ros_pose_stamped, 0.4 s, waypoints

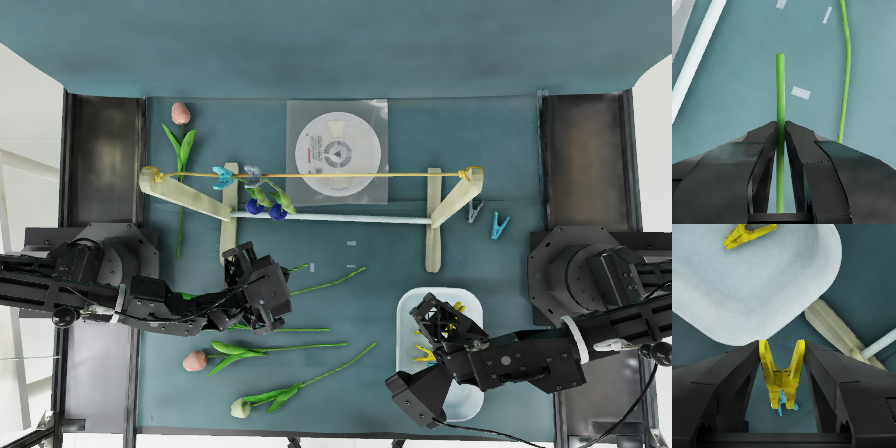R -81 -169 205, 9 3 -100, 69 72 8, 22. L 1 104 134, 29 -50 -81, -92 -38 -10, 3. Camera 7 -20 975, 10 4 -99, 1 -100 -3
right_pose: {position: {x: -0.0810, y: -0.1690, z: 0.2051}, orientation: {x: 0.370, y: 0.928, z: 0.031, w: 0.034}}
right_gripper: {position: 0.0219}
left_pose: {position: {x: 0.0010, y: 0.1043, z: 0.1344}, orientation: {x: 0.784, y: -0.540, z: 0.278, w: 0.130}}
left_gripper: {position: 0.0027}

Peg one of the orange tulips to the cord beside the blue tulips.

right_pose: {position: {x: -0.0489, y: -0.1180, z: 0.3090}, orientation: {x: 0.454, y: 0.871, z: 0.153, w: -0.110}}
right_gripper: {position: 0.0187}
left_pose: {position: {x: 0.0165, y: 0.0746, z: 0.2092}, orientation: {x: 0.768, y: -0.454, z: 0.438, w: 0.110}}
left_gripper: {position: 0.0000}
